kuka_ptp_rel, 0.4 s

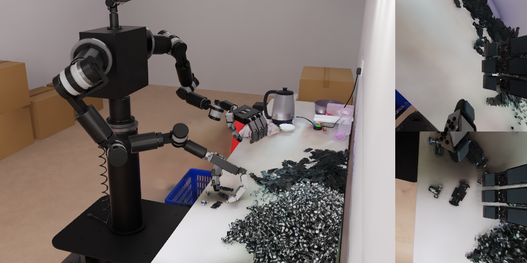R joints 118 -90 -110 -62 -45 41 28, 483 -113 31, -32 -35 -88, -86 51 11, 56, tips -109 -60 134, -117 -122 135, -94 -143 135, -70 -162 128. L joints -66 -50 -99 100 -142 -20 -55, 486 291 126, 9 11 -99, 100 -2 9, 46, tips -109 63 133, -110 115 134, -86 134 134, -64 154 126. Camera 932 -1682 907, -32 88 -34, 94 34 0

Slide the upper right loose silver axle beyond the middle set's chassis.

R: PTP_REL {A1 1.27, A2 -0.30, A3 -0.29, A4 2.61, A5 -0.98, A6 -0.80, A7 1.65}
R: GRIP(55.6)
R: SET_index({index_x 1.3, index_y 2.7, index_z -7.2})
L: GRIP(45.4)
